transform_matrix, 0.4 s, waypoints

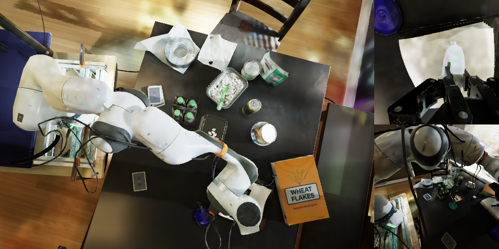R 742 -341 149, 13 -6 -99, 43 90 0, 18. Camera 511 -173 1207, -1 13 -99, 100 8 0
matrix: -0.895 0.428 0.127 0.742 0.423 0.904 -0.061 -0.341 -0.141 -0.001 -0.990 0.149; gripper: 0.018

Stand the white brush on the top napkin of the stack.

matrix: -0.898 0.416 0.142 0.751 0.411 0.909 -0.064 -0.337 -0.156 0.001 -0.988 0.149; gripper: 0.000
